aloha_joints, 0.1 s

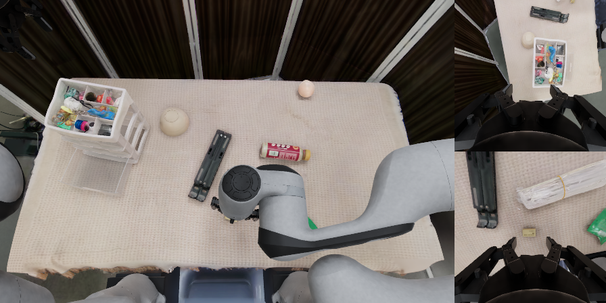R joints -72 57 92 -164 -76 122 60, 239 -50 81, -4 2 -100, -29 -96 -1, 68. L joints 9 21 13 -78 -12 94 79, 623 431 378, -3 -15 -99, -98 20 0, 85. Camera 141 -28 843, 37 -1 -93, -2 -100 0
[0.151, 0.361, 0.231, -1.368, -0.208, 1.638, 1.380, 1.00, -1.259, 0.997, 1.597, -2.865, -1.333, 2.126, 1.042, 0.80]

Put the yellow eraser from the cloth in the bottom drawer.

[0.151, 0.361, 0.231, -1.368, -0.208, 1.638, 1.380, 1.00, -1.184, 0.990, 1.506, -2.837, -1.389, 2.153, 1.046, 0.80]
